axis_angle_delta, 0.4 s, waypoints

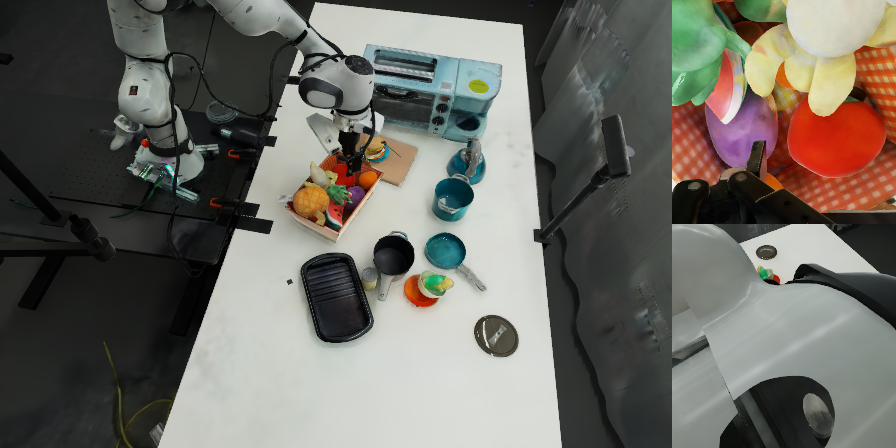R 519 -6 126, -9 -5 -99, -60 80 1, 88. Camera 623 -842 1112, -8 54 -84, 99 15 1

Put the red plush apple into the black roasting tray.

position: 0.5 0.6 -4.4; rotation: 0.34 0.37 -0.86 0.9; gripper: 8.8
